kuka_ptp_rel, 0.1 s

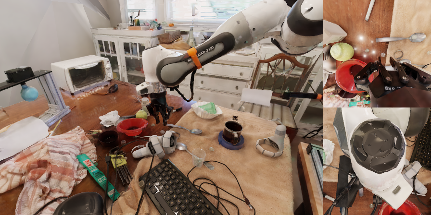R joints -25 56 37 -76 -34 114 -73, 703 19 58, -13 1 -99, -99 0 13, 34. Camera 381 537 512, 45 -73 -52, -85 -52 -1

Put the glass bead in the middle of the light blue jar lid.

PTP_REL {A1 0.06, A2 0.00, A3 -0.07, A4 0.03, A5 0.05, A6 0.01, A7 -0.02}
GRIP(34.0)
